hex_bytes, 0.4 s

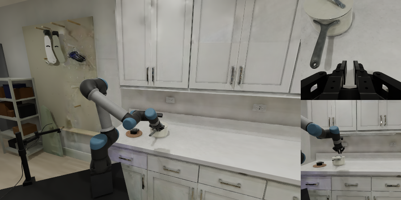R 68 508 1096, 24 72 65, 94 0 -34, 12. Camera 724, 0 22 97, 100 0 0

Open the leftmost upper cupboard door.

CD75DA60380588A80CDB2
